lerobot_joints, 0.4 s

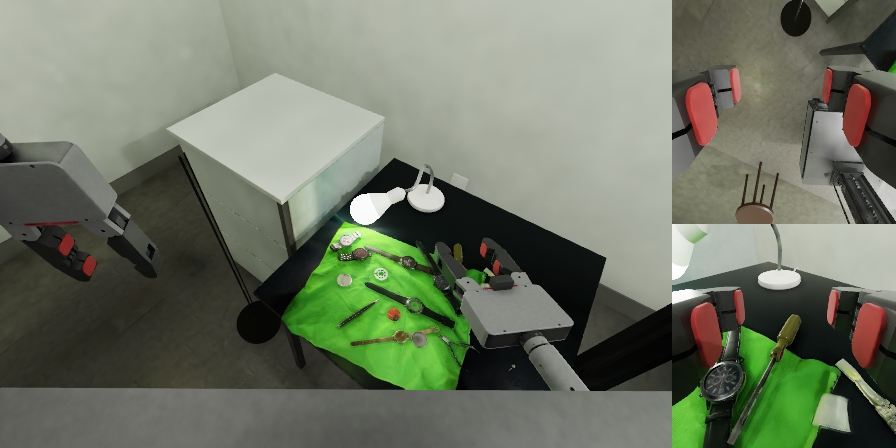R joints 76 -94 83 86 -123 0 -62, 635 -332 61, 95 12 -30, 12 -99 -2, 106. L joints -149 -61 126 -113 -71 132 -66, 470 431 226, 4 -1 -100, 1 -100 1, 106. Torso joints 474. Base. Camera 136 0 760, 64 1 -77, 1 -100 -1
{"right_j1.pos": 75.8, "right_j2.pos": -94.1, "right_j3.pos": 83.0, "right_j4.pos": 85.6, "right_j5.pos": -123.3, "right_j6.pos": -0.5, "right_j7.pos": -61.7, "right_grip.pos": 100, "left_j1.pos": -148.9, "left_j2.pos": -60.8, "left_j3.pos": 126.0, "left_j4.pos": -113.1, "left_j5.pos": -71.5, "left_j6.pos": 131.5, "left_j7.pos": -66.0, "left_grip.pos": 100, "t1.pos": 473.9, "forward.pos": 0.0, "left.pos": 0.0, "turn_left.pos": 0.0}

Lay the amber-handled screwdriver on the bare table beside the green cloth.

{"right_j1.pos": 76.0, "right_j2.pos": -93.5, "right_j3.pos": 82.3, "right_j4.pos": 84.9, "right_j5.pos": -124.2, "right_j6.pos": -1.8, "right_j7.pos": -60.7, "right_grip.pos": 93, "left_j1.pos": -148.9, "left_j2.pos": -60.8, "left_j3.pos": 126.0, "left_j4.pos": -113.1, "left_j5.pos": -71.5, "left_j6.pos": 131.5, "left_j7.pos": -66.0, "left_grip.pos": 100, "t1.pos": 473.9, "forward.pos": 0.0, "left.pos": 0.1, "turn_left.pos": 0.0}
